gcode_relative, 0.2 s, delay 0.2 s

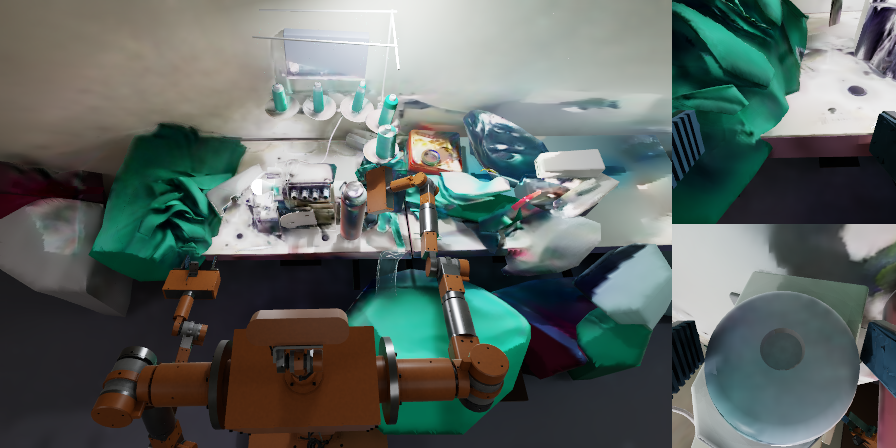R 712 -162 83, 23 67 -70, -95 0 -31, 87. L 458 389 78, 92 0 -39, -2 -100 -4, 88. Camera -120 -44 1336, 50 -3 -87, -2 -100 2

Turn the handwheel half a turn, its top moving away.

T1 G91 G1 X-7.5 Y-11.0 Z12.6 A-0.1 B-4.3 C-0.2 S87.7
